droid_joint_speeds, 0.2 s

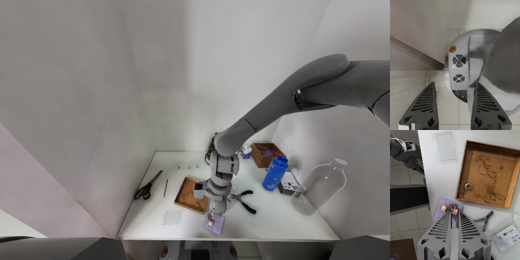R joints 37 -20 -132 -125 112 -47 -23, 147 -65 23, 0 0 -100, 99 -13 0, 19. L joints 119 -1 0 -107 0 48 1, -53 224 -292, 18 0 -98, 0 -100 0, 119. Base. Camera -114 23 631, 87 0 -50, 0 -100 0

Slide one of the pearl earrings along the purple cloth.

[0.00, 0.00, 0.00, 0.00, 0.00, 0.00, -0.02, 0.89, 0.00, 0.00, 0.00, 0.00, 0.00, 0.00, 0.00, 0.01, 0.000, 0.000, 0.00]
